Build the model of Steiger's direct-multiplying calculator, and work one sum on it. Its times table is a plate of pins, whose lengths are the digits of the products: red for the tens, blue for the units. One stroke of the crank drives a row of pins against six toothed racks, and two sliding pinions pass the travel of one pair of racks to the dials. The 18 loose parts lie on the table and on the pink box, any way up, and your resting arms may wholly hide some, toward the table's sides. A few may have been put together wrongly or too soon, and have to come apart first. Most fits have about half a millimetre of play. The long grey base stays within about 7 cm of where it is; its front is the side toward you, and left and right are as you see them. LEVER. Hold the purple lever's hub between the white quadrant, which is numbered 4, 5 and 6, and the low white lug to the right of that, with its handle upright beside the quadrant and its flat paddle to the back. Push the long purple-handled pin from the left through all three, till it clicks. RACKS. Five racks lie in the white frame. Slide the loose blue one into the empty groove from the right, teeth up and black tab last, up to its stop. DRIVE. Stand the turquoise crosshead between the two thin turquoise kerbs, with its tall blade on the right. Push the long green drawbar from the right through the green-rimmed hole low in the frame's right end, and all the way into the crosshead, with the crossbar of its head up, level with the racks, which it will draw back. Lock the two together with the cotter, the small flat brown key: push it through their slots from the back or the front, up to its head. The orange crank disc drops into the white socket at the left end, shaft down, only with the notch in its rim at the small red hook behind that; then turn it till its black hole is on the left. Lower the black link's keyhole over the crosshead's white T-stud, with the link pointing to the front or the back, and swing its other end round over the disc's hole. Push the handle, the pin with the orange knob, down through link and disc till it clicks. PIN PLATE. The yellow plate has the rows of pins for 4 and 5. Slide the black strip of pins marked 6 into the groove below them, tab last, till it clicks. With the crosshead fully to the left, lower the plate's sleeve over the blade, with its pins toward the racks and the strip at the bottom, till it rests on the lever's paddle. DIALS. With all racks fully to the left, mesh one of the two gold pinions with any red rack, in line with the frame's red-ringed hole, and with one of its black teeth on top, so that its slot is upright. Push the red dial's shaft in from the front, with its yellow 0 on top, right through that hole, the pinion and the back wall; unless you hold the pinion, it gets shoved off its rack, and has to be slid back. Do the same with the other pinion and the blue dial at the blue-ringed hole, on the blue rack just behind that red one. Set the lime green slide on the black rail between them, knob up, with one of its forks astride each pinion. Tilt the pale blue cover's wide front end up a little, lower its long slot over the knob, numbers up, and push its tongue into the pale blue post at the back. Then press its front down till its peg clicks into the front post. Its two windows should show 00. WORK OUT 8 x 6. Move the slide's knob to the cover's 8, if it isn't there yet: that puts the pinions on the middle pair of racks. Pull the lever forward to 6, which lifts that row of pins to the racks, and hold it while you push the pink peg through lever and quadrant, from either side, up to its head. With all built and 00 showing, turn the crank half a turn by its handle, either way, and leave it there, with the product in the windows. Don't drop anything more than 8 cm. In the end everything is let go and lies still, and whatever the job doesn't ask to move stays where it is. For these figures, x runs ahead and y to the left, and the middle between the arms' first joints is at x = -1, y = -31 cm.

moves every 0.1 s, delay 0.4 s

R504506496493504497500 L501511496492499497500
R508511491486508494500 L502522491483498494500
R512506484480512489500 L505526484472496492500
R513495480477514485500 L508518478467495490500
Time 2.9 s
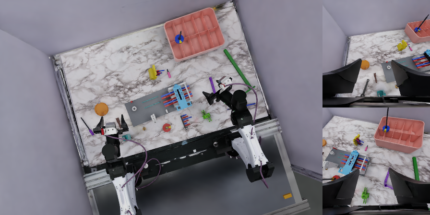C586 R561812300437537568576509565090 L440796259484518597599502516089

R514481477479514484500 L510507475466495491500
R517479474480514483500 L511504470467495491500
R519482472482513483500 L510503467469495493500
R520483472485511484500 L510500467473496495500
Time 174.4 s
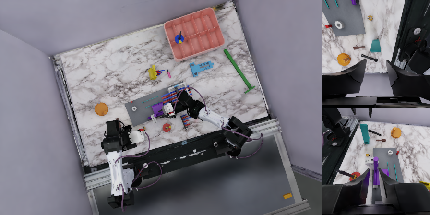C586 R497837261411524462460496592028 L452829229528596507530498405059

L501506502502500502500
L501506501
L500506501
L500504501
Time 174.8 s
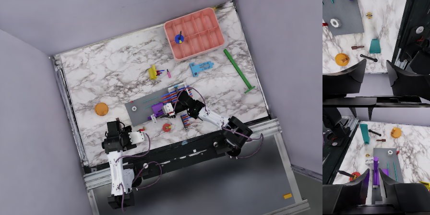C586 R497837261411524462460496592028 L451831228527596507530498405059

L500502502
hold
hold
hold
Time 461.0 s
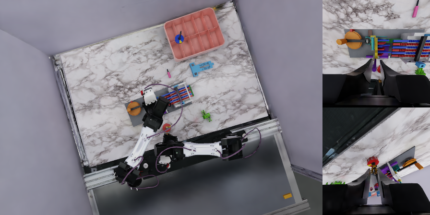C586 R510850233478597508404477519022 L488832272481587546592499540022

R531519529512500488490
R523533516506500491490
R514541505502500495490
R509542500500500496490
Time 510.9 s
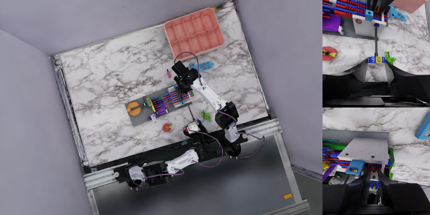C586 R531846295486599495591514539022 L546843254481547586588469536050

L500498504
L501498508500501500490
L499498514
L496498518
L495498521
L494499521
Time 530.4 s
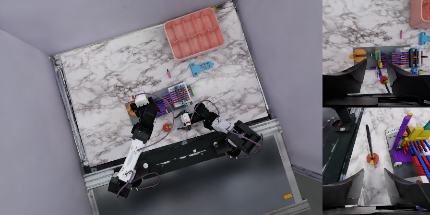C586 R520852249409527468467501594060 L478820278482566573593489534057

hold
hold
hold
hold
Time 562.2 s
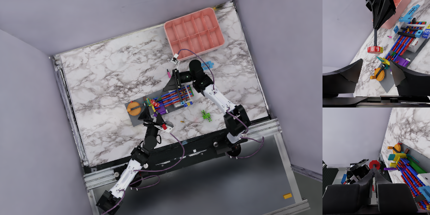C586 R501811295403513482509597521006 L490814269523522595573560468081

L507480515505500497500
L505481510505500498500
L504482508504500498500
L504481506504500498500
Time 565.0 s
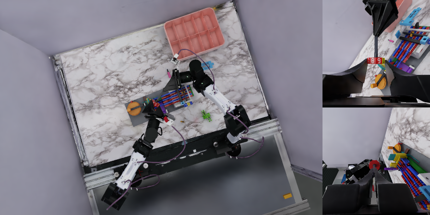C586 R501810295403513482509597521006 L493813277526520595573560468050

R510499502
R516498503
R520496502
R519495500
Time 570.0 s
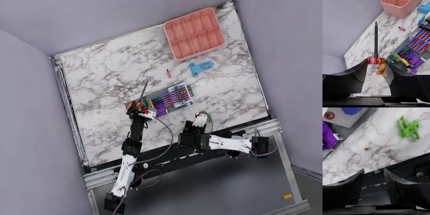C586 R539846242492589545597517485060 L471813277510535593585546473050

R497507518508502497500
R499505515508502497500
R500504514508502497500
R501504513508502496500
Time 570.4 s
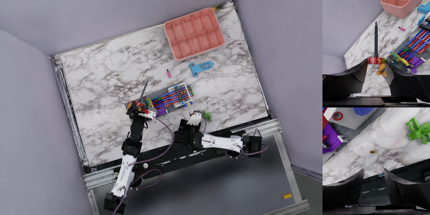C586 R533849245492588546597517484060 L471813277510535593585546473050

R502504513508502496500
R502505512508502496500
R502503511507502496500
R501501509505501498500
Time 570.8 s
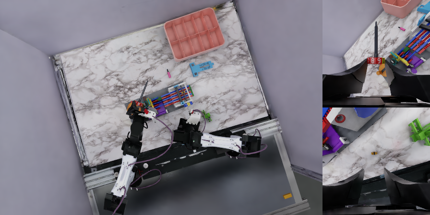C586 R533849246492588546597517484060 L471813277510535593585546473050

R500499507504501499500
R499497504
R499498502
R498498500
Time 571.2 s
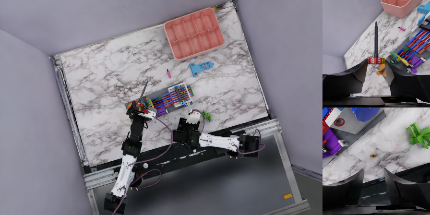C586 R533851248496586551598514484060 L471813277510535593585546473050

R498499499
R498499499
R498499499
R498499499
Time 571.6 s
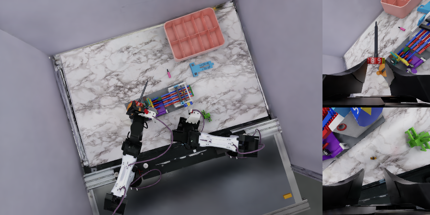C586 R534851249496585553598514484060 L471813277510535593585546473050

R498499499
hold
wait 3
R497504502499500501493
R494507505499500503493
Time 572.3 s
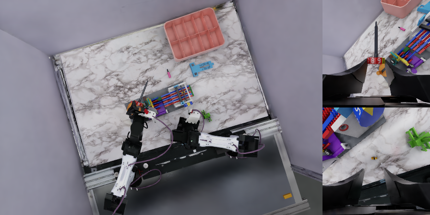C586 R533850249496585553598515484060 L471813277510535593585546473050

R494513508499500503489
R494519510499499502493
R499525509499498500495
R504530509498497498500
R506527507498497497500
R506524505498497497500
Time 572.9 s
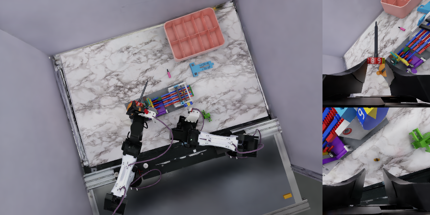C586 R530851252493584554596520482048 L471813277510535593585546473050

R506519501497497497500
R509518499497497497500
R509514497497498497500
R508512495497497497500
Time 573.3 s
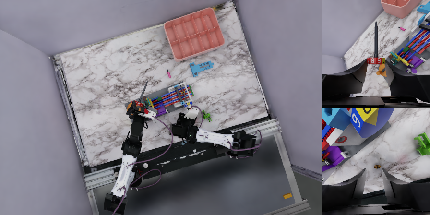C586 R531857256495584554596518481047 L471813277511535593585546473050

R508510495497498497500
R508509495497497497500
R508509495497498497500
R508508494497498497500
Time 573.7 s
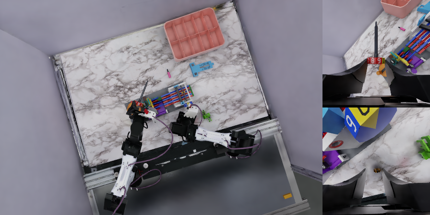C586 R531860257495584554597518481047 L471813277511535593585546473050

R507507495498498498500
R505505496
R503503498
hold
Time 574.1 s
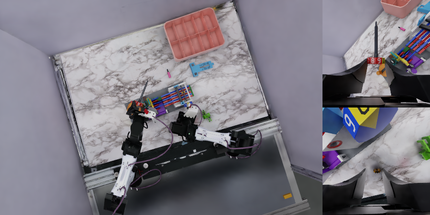C586 R531861257495584553597517482047 L471813277511535593585546473050

R498498500
R499498500
R499498501
R499498501
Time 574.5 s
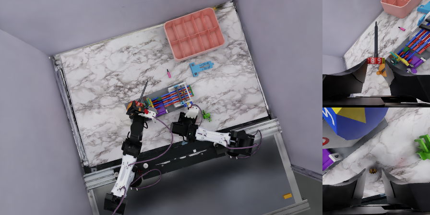C586 R533863256496585552597515483047 L471813277511535593585546473050

R500498501
R499498500
R499498501
R499498501
R500498501
R499498500500500500460
R500498500500500500460
R500498501500500500465
R499498501500500500479
R499498500500500500479
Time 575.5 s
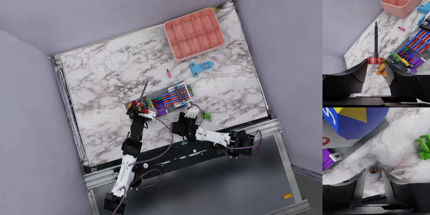C586 R533863256496585552597515483041 L471813277511535593585546473050

R499499500500500500479
R499493500
R498487501
R498477501
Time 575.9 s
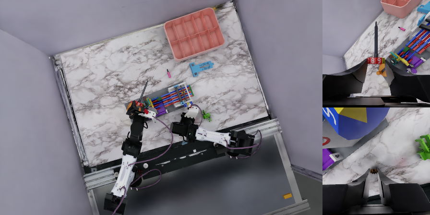C586 R533862256496585552597515483022 L471814276510535593585546473050

R498470501
R499472499
R502479497
R505490497499500497490
R505496498499500497490
R503498499
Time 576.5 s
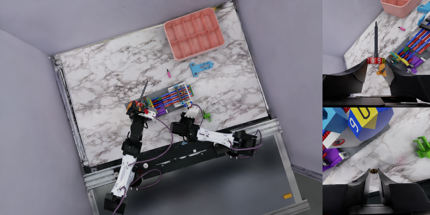C586 R531856256494585552597518483022 L471814276510535593585546473050

R501498500
R499497500
R499497500
R499497500
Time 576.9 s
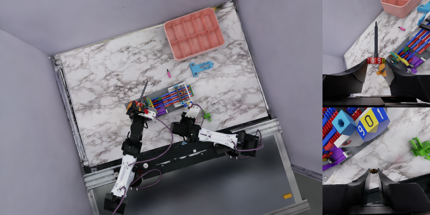C586 R532853256495585552597516483022 L471814276510535593585546473050

R499498500
hold
hold
hold
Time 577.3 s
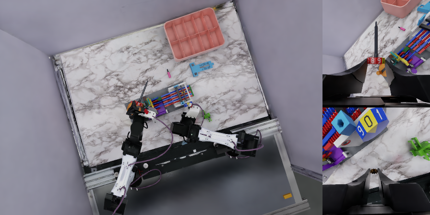C586 R532852256495585552597516483022 L471814276510535593585546473050

hold
R503494499500500498490
R506488498499500495490
R506471498499500494490
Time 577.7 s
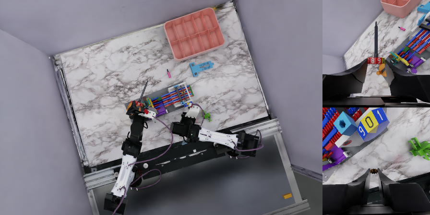C586 R532852256495585552597515483022 L471814276510535593585546473050

R506458497498500493490
R508442498498497492490
R511432498498495491490
R506428507498484488490
R501429517498475486490
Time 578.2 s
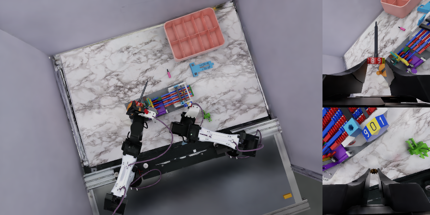C586 R532846256497586552598514483022 L471814276510535593585546473050

R487452540500464482490
R476478560502457478490
R471506571504457477490
R468517576505460481490
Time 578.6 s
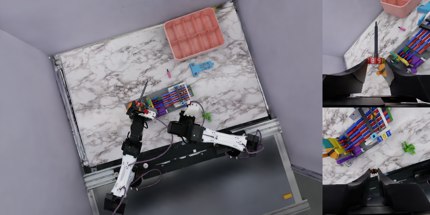C586 R528822258492585552598515490022 L471814276510535593585546473050

R471531561506470489490
R473539548506479497490
R480550526504488500490
R483560511502493501490
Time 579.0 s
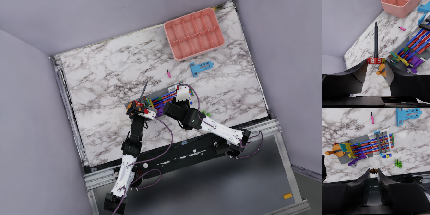C586 R521811279490586550597497524022 L471814276510535593585546473050

R488558505501496501490
R489551504501498502490
R490539504502498504490
R491534504502499504490
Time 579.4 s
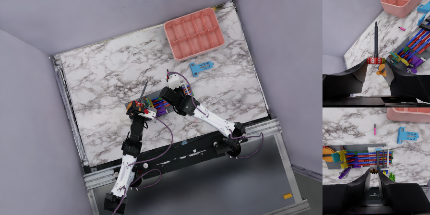C586 R519824290488585551592491537022 L471814276510535593585546473050

R494529502501499502490 L500500500500499499490
R496523501500499501490 L499500500
R495517502 L501502499499495493490
R496515501 L503504498497491488490
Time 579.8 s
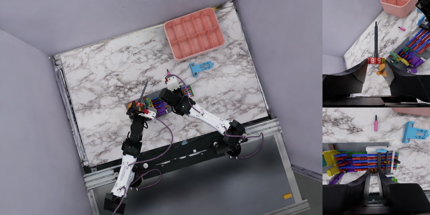C586 R519837289489586550592490538022 L471814276510535593585546473050

R497514501 L506507496496484479490
R497514501 L508509495495478472490
R498514500 L508509495495482477490
R498514500 L503508497496486485490
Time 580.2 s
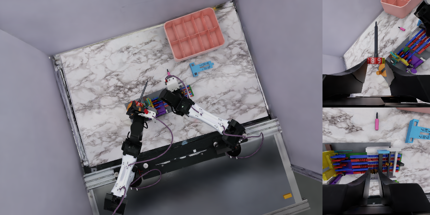C586 R519839290488586550592490538022 L471814276510535593586544474050

R498513500 L498508499496491492490
R498509501 L498507500496494496490
R498505501 L500507500496496498490
R499503500 L500507500496497499490
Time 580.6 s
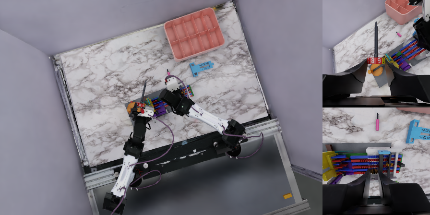C586 R519840290488586550592491538022 L474814275504534594596525486050

L501505500497498500490
hold
L501495501
L501493502
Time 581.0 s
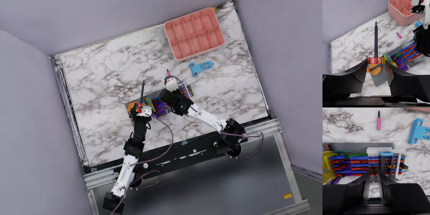C586 R518842290487586550592491539022 L473815275501535593598520491050

L501493502
L501495502
L500497501
hold
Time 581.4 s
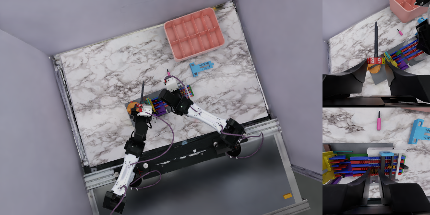C586 R518842290487586550592491539022 L473817275499539592598520492050

hold
L507502498500491488490
L514504496500482475490
L523506493501474464490
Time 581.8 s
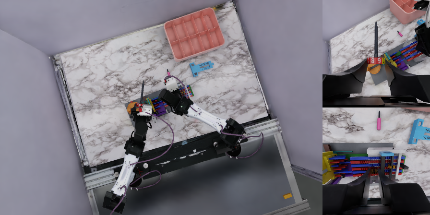C586 R518842290487586550592491539022 L473816275499538593598520493050

L525508491501469458490
L530509486502468455490
L533510482504468454490
L537512475504472457490
L538516471504474460490
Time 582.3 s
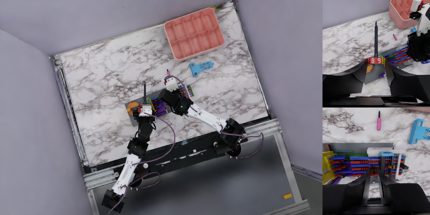C586 R518842290487586550592491539022 L480817274496538593600500505050

L535523467503476465490
L532530465502477469490
L532535463502481474490
L532536461503483478490
